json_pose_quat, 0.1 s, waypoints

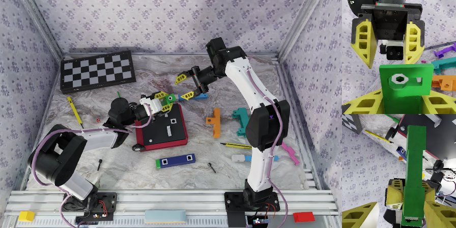R 353 -40 239, -12 83 -54, -77 -42 -47, 45. L 317 8 221, 44 -90 3, -81 -42 -41, 26. Camera -170 -2 953, 50 0 -86, 0 -100 0
{"right": {"position": [0.353, -0.040, 0.239], "rotation": [0.407, -0.803, 0.352, 0.256], "gripper": 0.045}, "left": {"position": [0.317, 0.008, 0.221], "rotation": [0.244, 0.501, -0.482, 0.677], "gripper": 0.026}}

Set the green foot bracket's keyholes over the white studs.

{"right": {"position": [0.352, -0.041, 0.240], "rotation": [0.404, -0.804, 0.351, 0.259], "gripper": 0.044}, "left": {"position": [0.313, 0.010, 0.251], "rotation": [0.234, 0.456, -0.478, 0.713], "gripper": 0.013}}
